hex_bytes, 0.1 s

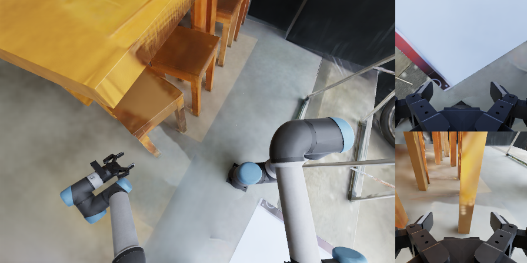R -381 849 187, 61 41 67, 75 -4 -66, 85. L 409 814 -248, -12 97 21, -94 -5 -33, 85. Camera 1071, 0 92 38, 100 0 0

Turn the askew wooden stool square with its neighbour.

8117E18967D883583B0048346B081C7B77DF6DF000
